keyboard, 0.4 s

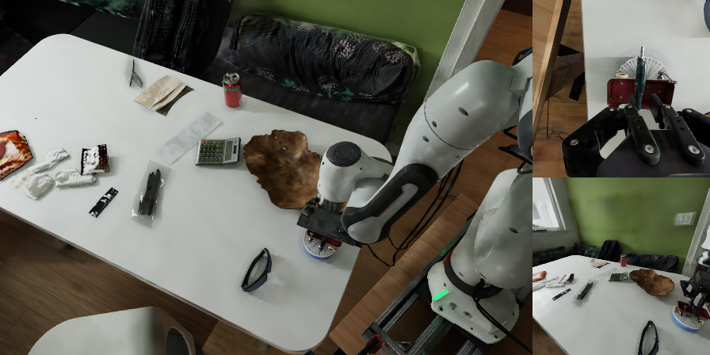R 155 1030 516, 1 100 -1, -91 1 42, 26. Camera 1135, -1 83 55, 100 1 0

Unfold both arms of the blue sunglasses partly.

> a81 r9 s24 e1 x16
